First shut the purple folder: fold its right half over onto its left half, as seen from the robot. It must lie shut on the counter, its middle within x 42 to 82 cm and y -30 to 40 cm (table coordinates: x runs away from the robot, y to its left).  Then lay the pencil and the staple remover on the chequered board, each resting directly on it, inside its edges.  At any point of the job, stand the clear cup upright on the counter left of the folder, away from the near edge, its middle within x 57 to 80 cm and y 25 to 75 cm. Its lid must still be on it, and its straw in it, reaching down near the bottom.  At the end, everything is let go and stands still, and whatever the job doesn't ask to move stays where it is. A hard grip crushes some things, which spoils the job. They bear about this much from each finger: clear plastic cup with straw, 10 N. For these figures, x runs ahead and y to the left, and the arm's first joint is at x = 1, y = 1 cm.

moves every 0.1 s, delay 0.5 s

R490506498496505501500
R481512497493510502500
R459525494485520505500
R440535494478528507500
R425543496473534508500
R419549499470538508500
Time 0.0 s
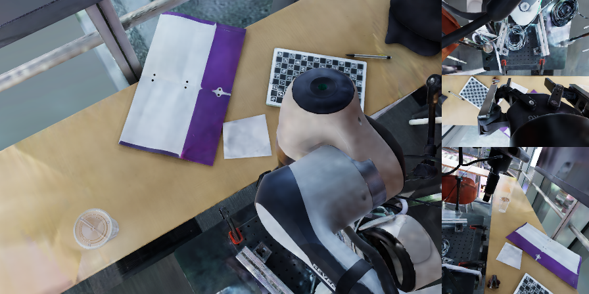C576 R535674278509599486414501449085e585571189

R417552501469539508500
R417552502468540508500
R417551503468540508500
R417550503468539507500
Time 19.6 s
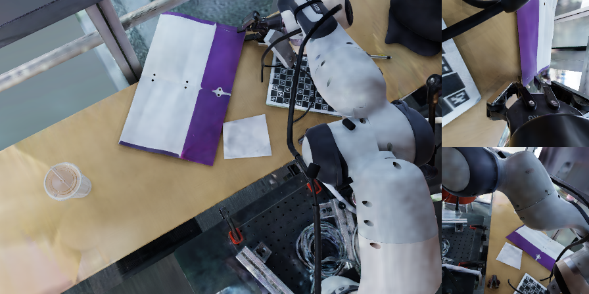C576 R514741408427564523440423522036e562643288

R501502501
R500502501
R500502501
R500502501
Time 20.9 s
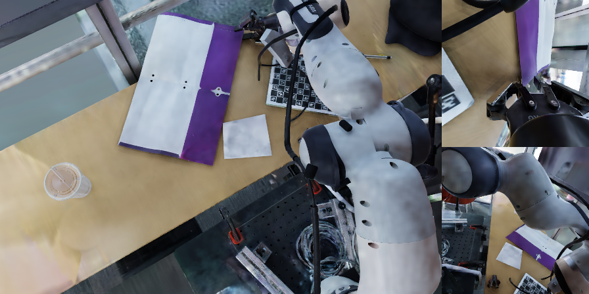C576 R513741409427564524440423522036e561644288

R511498496
R516486492502493496500
R519474487504485492500
R514467480507474486508
R506461473508466482508
R495470466510460480505
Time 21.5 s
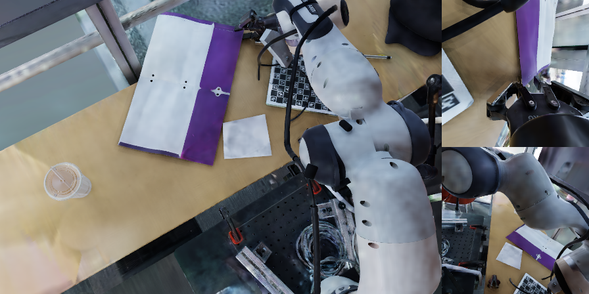C576 R513741409428564525439423521036e561643288

R486482460510458478500
R481493456511456476500
R480499454511456475500
R482499454511455475500
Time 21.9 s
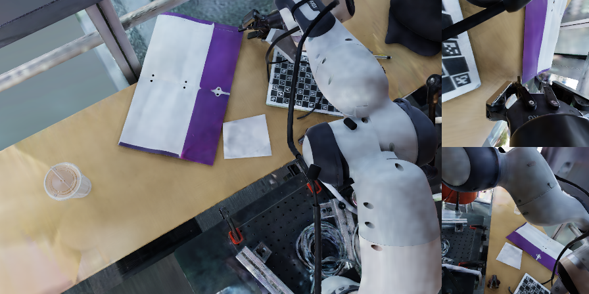C576 R517736406432571516428431503045e561639287

R484497455510456475500
R487495456510456476500
R489494457511456476500
R490493459511457476500
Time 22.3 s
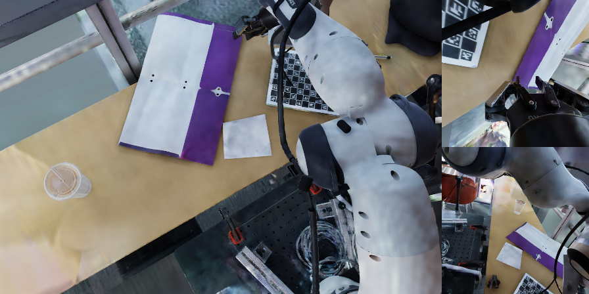C576 R511733396447585500422451461045e555633285

R490493461512458476500
R493499465510465480500
R496504468508472484500
R503511475505483490500
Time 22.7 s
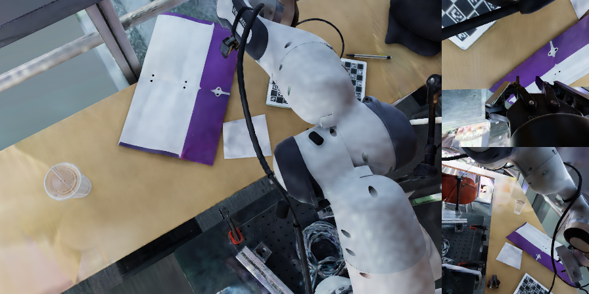C576 R503735384472596492439476424045e544628280

R508516482503491494500
R512513490502496497500
R512509496
R509505500
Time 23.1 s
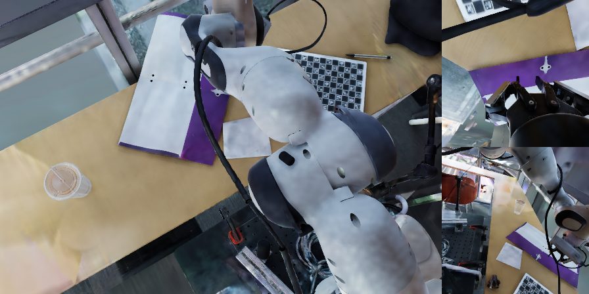C576 R496737374495600497471496405045e534622273

R505503502
R503500503
R502499503
R502499503
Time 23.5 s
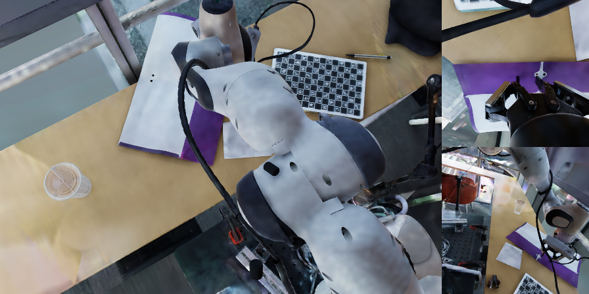C576 R497743369500600499478499402045e530621270

R502499503
R502499503
R502499503
R502499502
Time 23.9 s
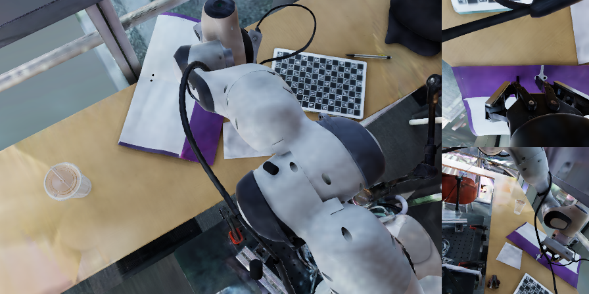C576 R498744368501600499478499402045e530621270

R502499502
R502499501
R502500501
hold
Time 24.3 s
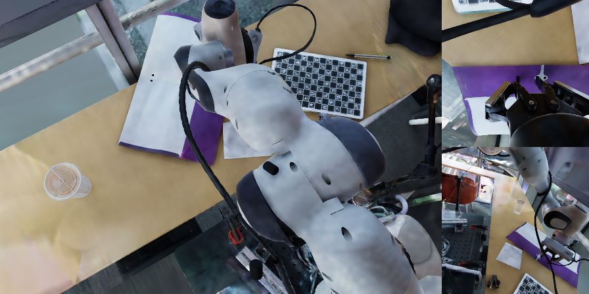C576 R498744369500600500478500402045e530621270

hold
hold
hold
hold
hold
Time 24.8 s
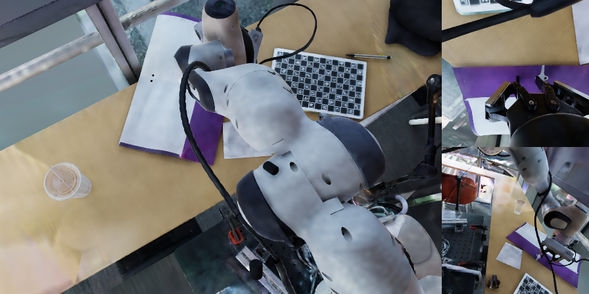C576 R498744369501600500478500402045e530621270

R500501500
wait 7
R499514500
R499515500
R499516500
R499516500
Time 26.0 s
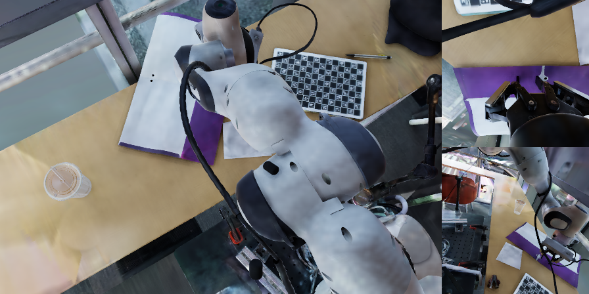C576 R499744369501600500478500402045e530621270

R499517500
R499517500
R500515493500503501500
R501513485500505501500
R501512473500510501500
R502511461499515500500
R499511451498519500500
R496512443496521500500
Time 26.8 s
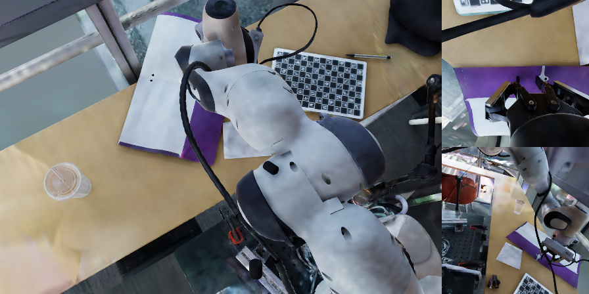C576 R499744369501600500478501402045e530620269

R491512439496522500500
R488510437495522500500
R485511436495523500500
R483513436496523500500
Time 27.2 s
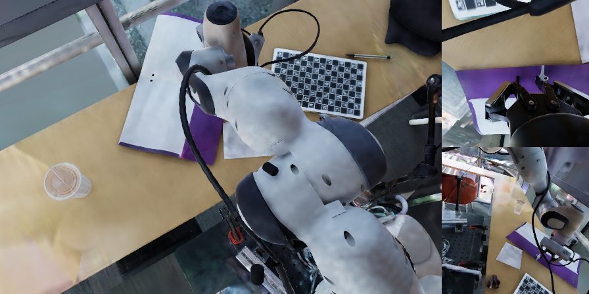C576 R498745366500600504468504405045e529617267

R480511438496523500500
R478511440496523500500
R474511440496526501500e483488472
R468511434496529501500e480488468
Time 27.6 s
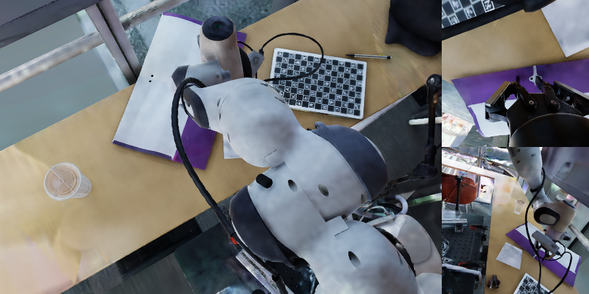C576 R496744357500600504453503412045e527613263

R472512442496522500500
R477515453496518500500
R484515463496516500500
R485515465496518500500e488502487
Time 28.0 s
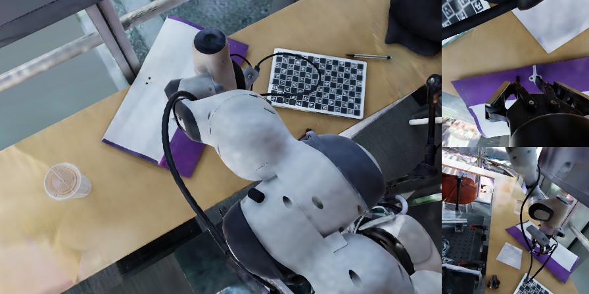C576 R491744350500600504439503421045e524610258

R483516464496517500500
R483515465496513500500
R485515467496510500500
R486515469496509500500
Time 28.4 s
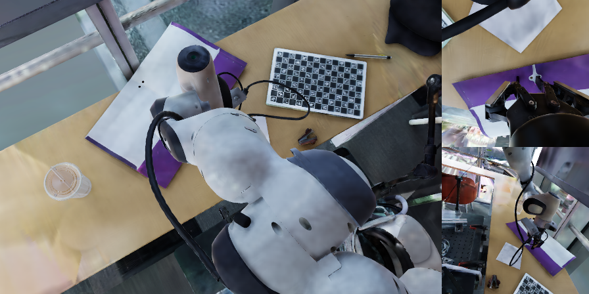C576 R484744342500600504429503430045e520608252

R487514470495509500500e490504490
R485515471495507500500
R484516473495503500500
R487517475495502500500
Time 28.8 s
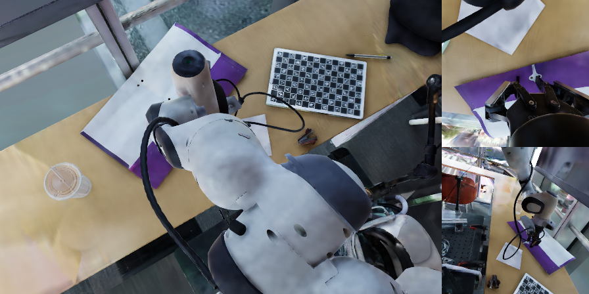C576 R481744339500600504421503438045e519608251

R489517477495502499500
R490517477495502499500
R491517478495502499500
R500500500500500500500
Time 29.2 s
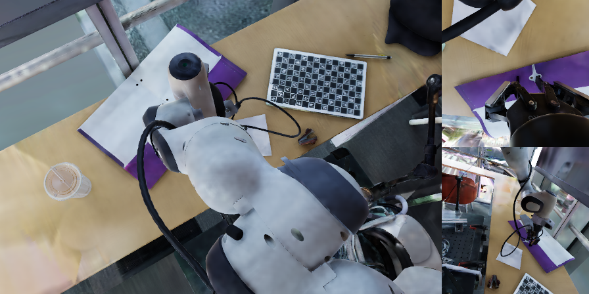C576 R479744337500600504419502441045e518608250

hold
hold
hold
hold
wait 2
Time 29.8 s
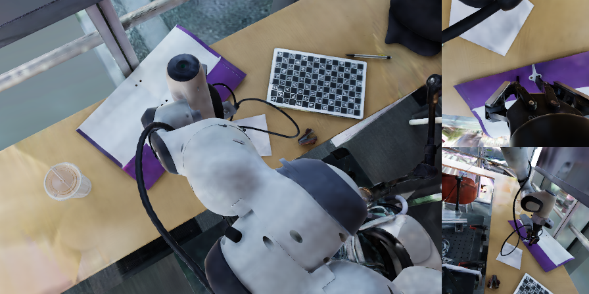C576 R479744337500600504420502440045e518608249

hold
hold
hold
hold
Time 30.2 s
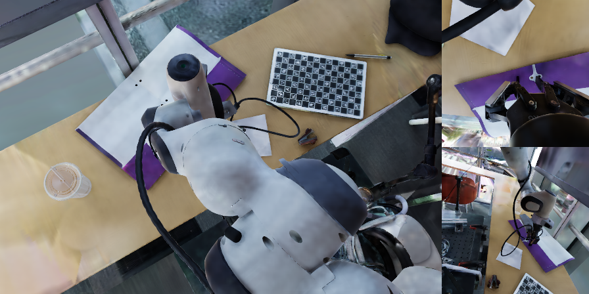C576 R479744337500600504420502440045e518608249

hold
hold
R499502499
R499502499
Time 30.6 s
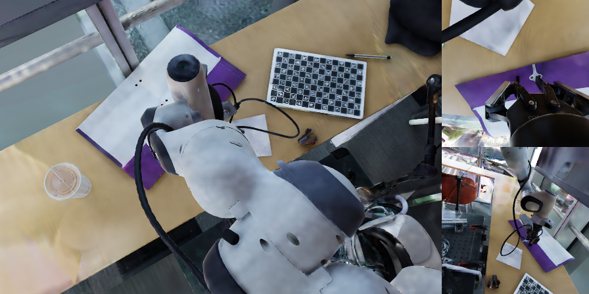C576 R479744337500600504420502441045e517608249

R499502499
R499502499
R499502499
R499502499
R499502499
R499501499
R499515499
R499516500
R501517496
R503516493
R503515487
R504514481498499500500
R499514475
R495513470
R489512462497499499500
R483510455496499499500
R479510451496499499500
R480512451496500499500
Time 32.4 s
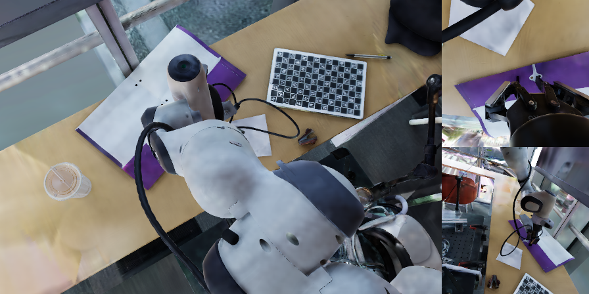C576 R479745337499600504420502440045e517608249

R484511457496501499500
R489507461496502499500
R489510460496502499500e499494491
R488509459496502499500e499493491
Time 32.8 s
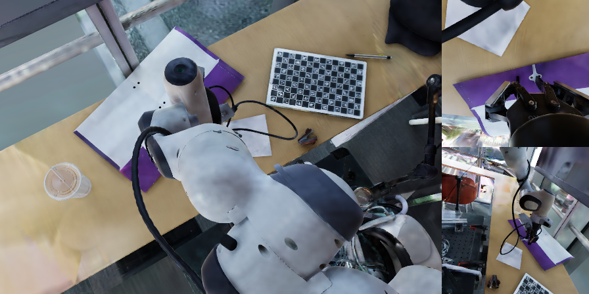C576 R475744333499600504421502439045e517608247

R490509461496502499500
R492509464496502499500e501493493
R491508463496502499500e501493493
R493508465496501499500
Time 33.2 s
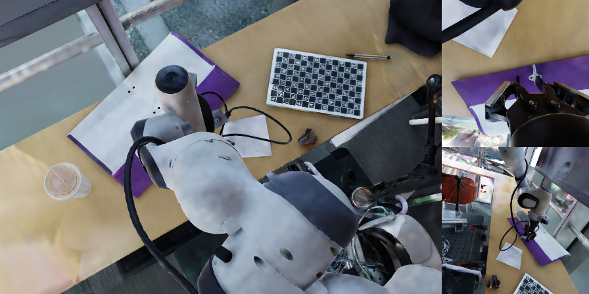C576 R472744329499600503422502438045e515607244

R496509468497501498500
R498509472497501498500
R500510474497501498500
R501510476497501498500
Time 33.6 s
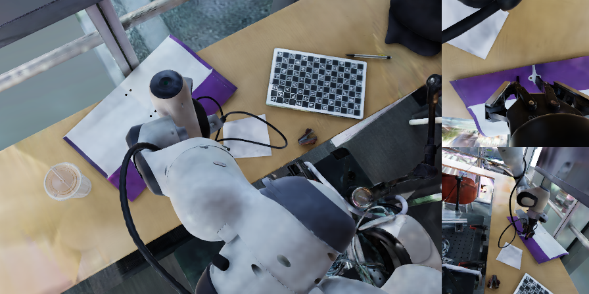C576 R469744325499600502421501438045e515607243

R502509477497501498500
R500500500500500500500
hold
R500499500
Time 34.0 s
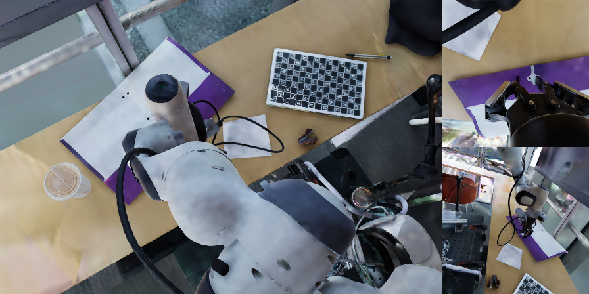C576 R467744323499600502421500438045e514606242

R501498500
R501497500
R501497500
R501497500
R501497500e501498499
R501497500e501498499
R501497500
R501497500
R501497500
R501497500
R501497500
R502487501
R503477502
R512466511497499504480
R519455520494498509480
R535457536487497518484
R548463550482496526493
R556471560479495532500
R558476566478495535500
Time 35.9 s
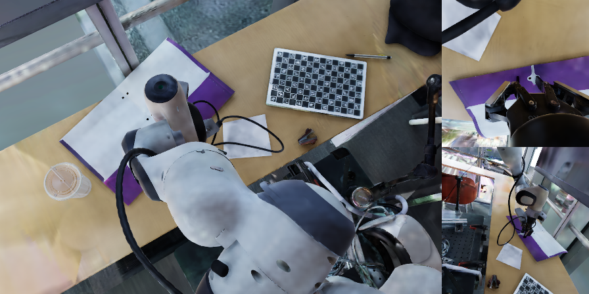C576 R468743324499600502422500438041e516605243

R554479567479495535500
R549484568480494534500
R541499565484495527500e561578569
R536512562488496521500e555592559
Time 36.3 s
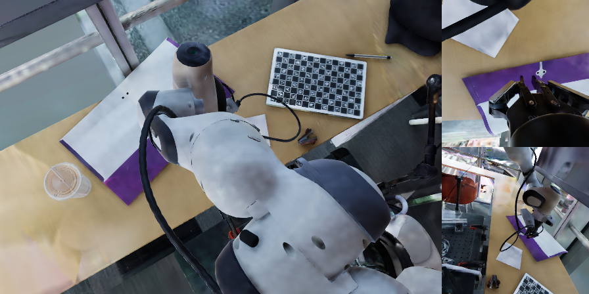C576 R480735334481597485426476437024e527604254

R525519550493497512500
R517521540497498506500
R507513527
R500504518
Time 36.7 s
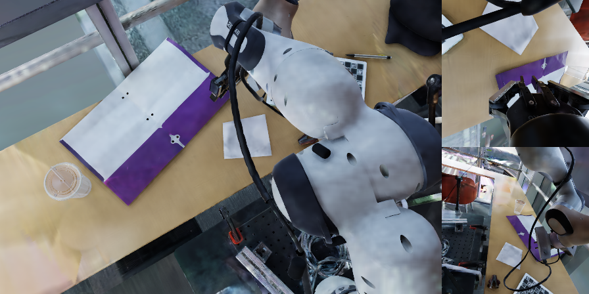C576 R499729352451579463444439444024e546613274

R499497512
R501493510
R504493508
R506495506
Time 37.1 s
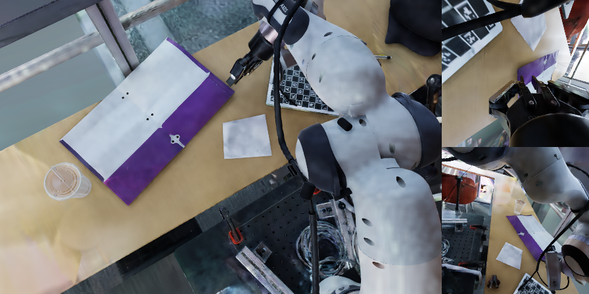C576 R506736362443570458453429448024e556631285

R507498503
R505501500
R502502499
R500502498
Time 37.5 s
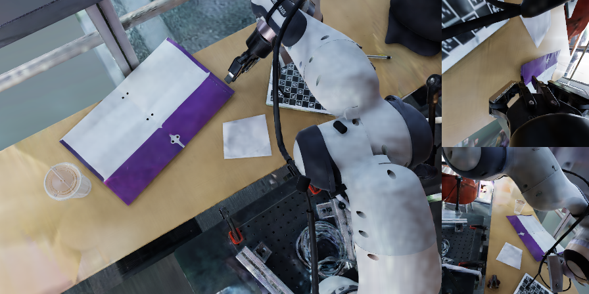C576 R504735365443570458454430446024e557636286

R498501498
hold
hold
hold
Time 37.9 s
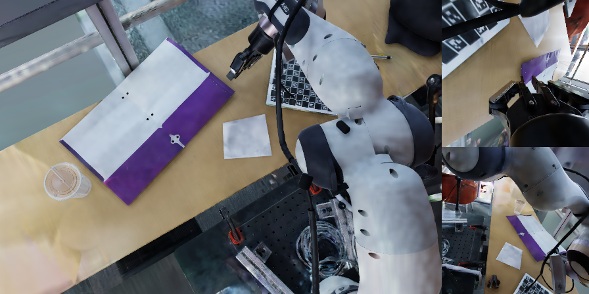C576 R506735366443571458452430447024e558636286

hold
R500502501501499499500
R499505502
R498508503501498498500
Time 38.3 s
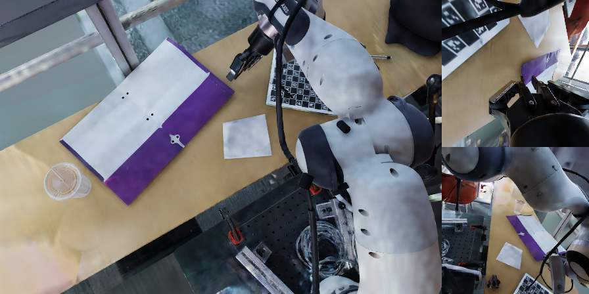C576 R506735365443571458452430447024e558637286

R497510503501498498500
R496512501499498497500
R495512500498498497500
R496509500498498498500
R496509499
R496509499499498498500
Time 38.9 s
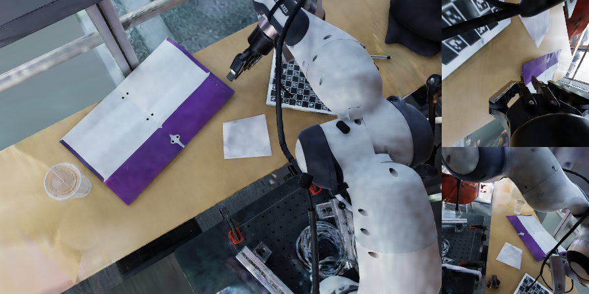C576 R506736366444572457452431446024e558638287

R497507499
R496507498
R495508497
R496507497
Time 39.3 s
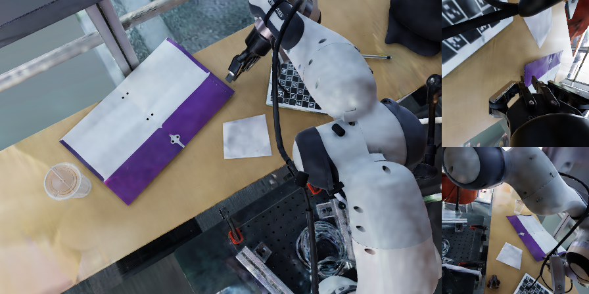C576 R505738366446572456451431447024e557642287

R495506495500500500500
R495505494
R494505493
R494503492501501501500
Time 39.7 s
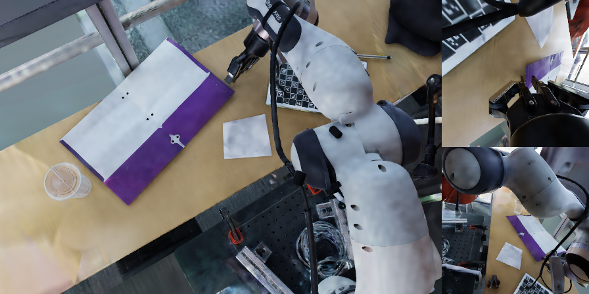C576 R505740365447572455451431447024e557644287

R493501491
R493498491502501502500
R493495492502501502500
R493494492503501503500
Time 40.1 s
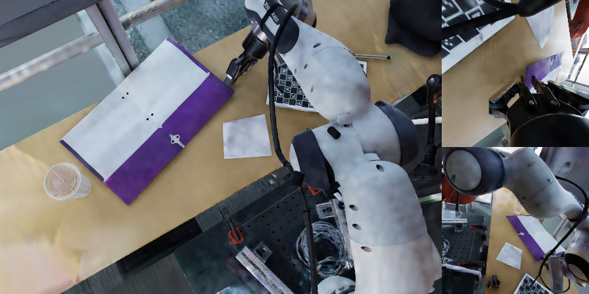C576 R504741364448572454451430447024e556644287

R492495492503501503500
R493496492503501503500
R495498496503501502500
R497500500
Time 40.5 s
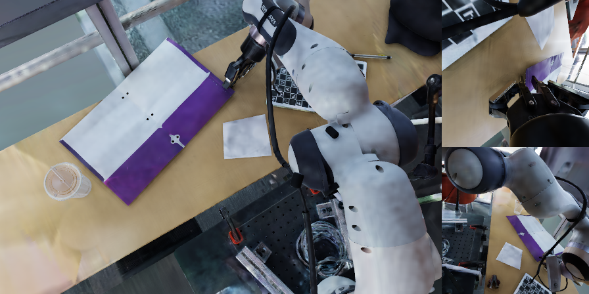C576 R503742362448571453451430448024e556643287

R498500501
R498500501
R498500501
R498500501
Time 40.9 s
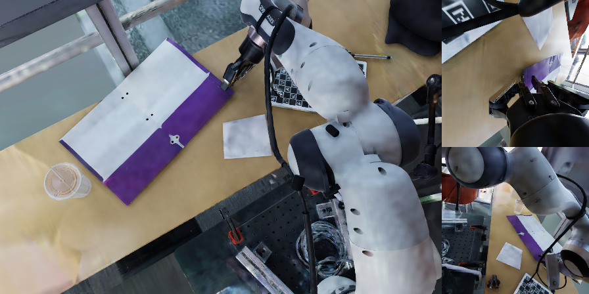C576 R502742360448571453451430448024e555641286

R498500501
hold
R499499498
R500499498
R501500498
hold
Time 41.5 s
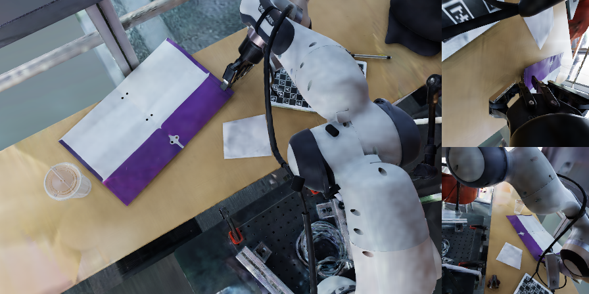C576 R501742361447572455452430447024e555640286

hold
hold
hold
hold
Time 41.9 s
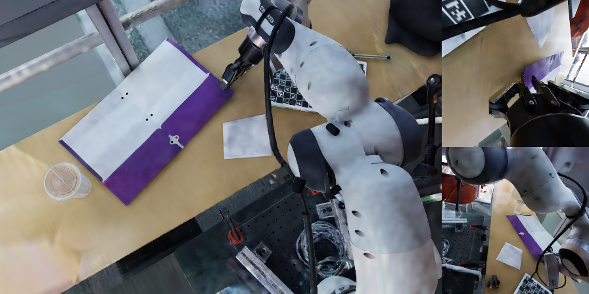C576 R501742361446571456452430446024e554638286

hold
hold
hold
R499502501
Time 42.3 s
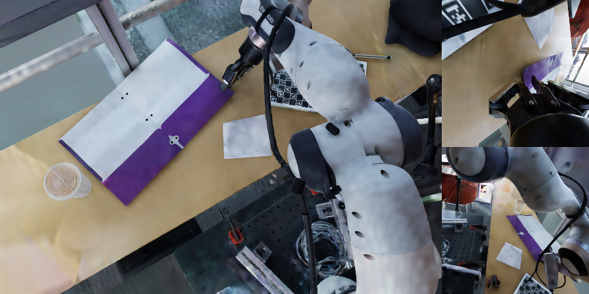C576 R501742361446572456452431446024e554637286

R499503501
R499504500
R498506499
R498505500
R499504500
R499504500
R499504500
R499504500
R499504500
R500504500
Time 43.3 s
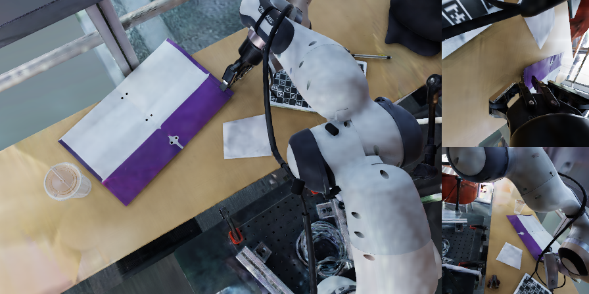C576 R501742360446572455452431446024e554638286

R500504501
R500503501
R500502501
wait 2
R500501501500499500476
R500501501500499500476
R500501501499499500480
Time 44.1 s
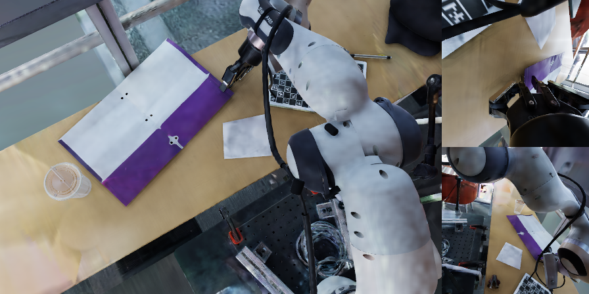C576 R501742360446572455452431446024e554638286

R499499502500500500490
R500499502
hold
hold
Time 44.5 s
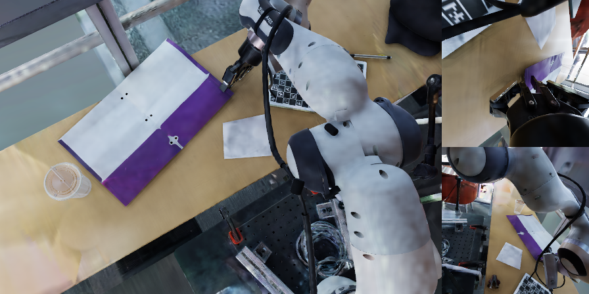C576 R501743360446572455452430446011e554638286

hold
hold
hold
hold
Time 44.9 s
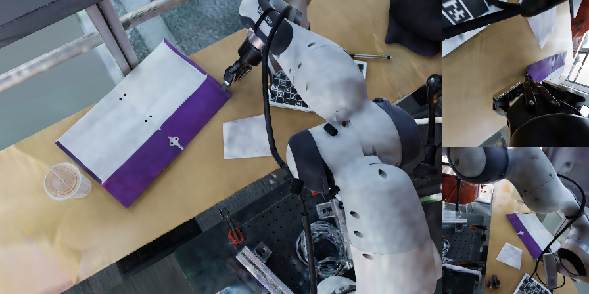C576 R501743360446572456452431446003e554638286

R504490492501500497497
R506481485502500495497
R509471482506500491497
R510462478509500489497
R510457476511501487497
R510455472512501487498
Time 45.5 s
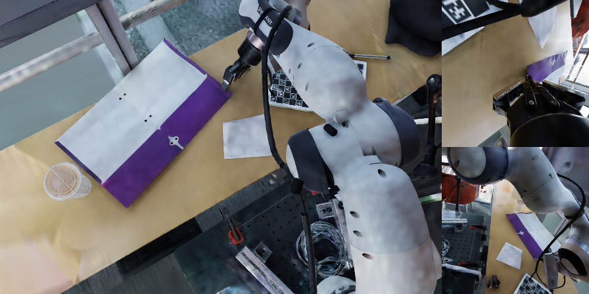C576 R500743361446572456452431446003e553637285

R510456470513501486498
R510457469513501485498
R509464471512501487498
R509470473510501488498
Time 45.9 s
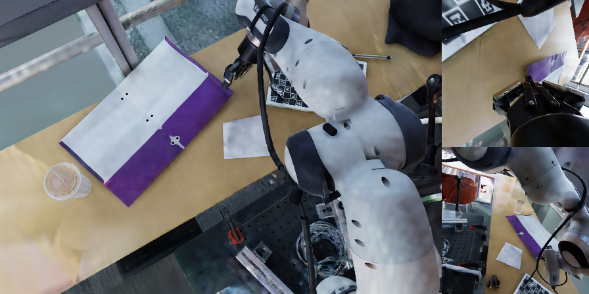C576 R501737361451578461447438442003e550627282

R505479479507500494498
R501485484504499498498
R502491487
R504495489
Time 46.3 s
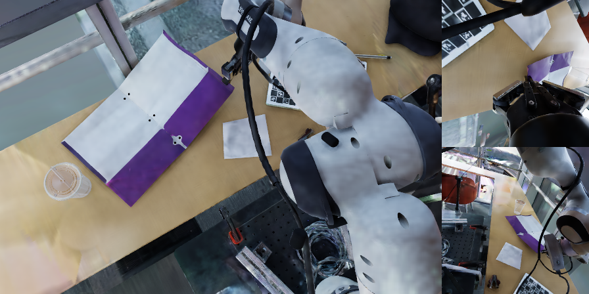C576 R502726358462588472440453435003e546611274

R504496489
R504496489
R504496489
R503498489
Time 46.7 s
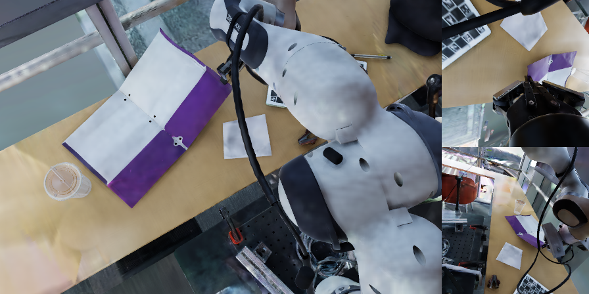C576 R501721356465591476438459433003e544604268

R503501490
R502503492
R501504496
R500503499
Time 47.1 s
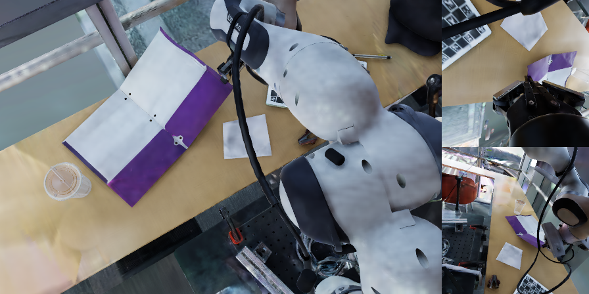C576 R501720356465591478438460432003e544603267

R500502502
R500501503
R500500503
R500500503
